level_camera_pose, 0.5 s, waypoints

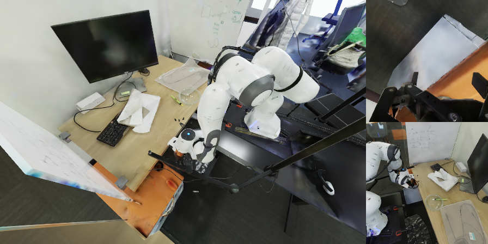R -41 914 311, -20 98 -5, 15 -2 -99, 88. Camera 801, 0 82 57, 100 0 0
R490728328480598495515498401088

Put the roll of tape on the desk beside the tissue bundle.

R464731320439579498505501400088
